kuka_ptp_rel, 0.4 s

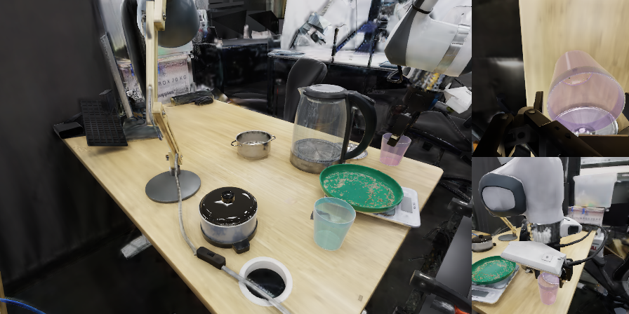R joints -16 20 -16 -142 47 165 -78, 400 -283 75, 18 1 -98, -3 100 0, 82. Camera 209 526 406, 66 -58 -49, -67 -74 -2

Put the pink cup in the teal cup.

PTP_REL {A1 -0.03, A2 0.00, A3 0.00, A4 0.00, A5 0.10, A6 0.05, A7 0.00}
GRIP(35.1)
